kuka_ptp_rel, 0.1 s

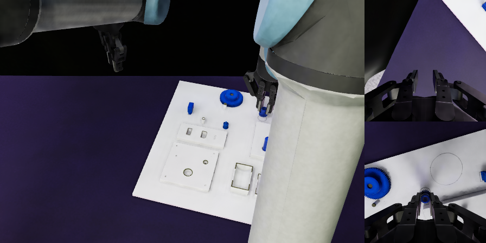R joints -190 -71 115 -134 -90 21, 537 -212 52, 0 0 -100, -52 -85 0, 14. L joints -201 -67 95 -118 -90 40, 620 158 128, 0 0 -100, -87 -49 0, 26. Camera -115 -3 713, 67 0 -74, -1 -100 0

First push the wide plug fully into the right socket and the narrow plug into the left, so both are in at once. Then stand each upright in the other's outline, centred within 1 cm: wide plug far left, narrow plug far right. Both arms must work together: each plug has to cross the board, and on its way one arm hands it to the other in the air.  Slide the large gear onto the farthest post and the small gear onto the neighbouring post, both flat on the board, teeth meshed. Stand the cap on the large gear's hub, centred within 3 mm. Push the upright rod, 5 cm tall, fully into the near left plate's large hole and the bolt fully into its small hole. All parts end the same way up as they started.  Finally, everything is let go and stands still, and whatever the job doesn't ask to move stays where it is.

R: PTP_REL {A1 4.16, A2 1.64, A3 -3.64, A4 1.99, A5 0.00, A6 4.17}
R: GRIP(0.5)
L: GRIP(26.2)
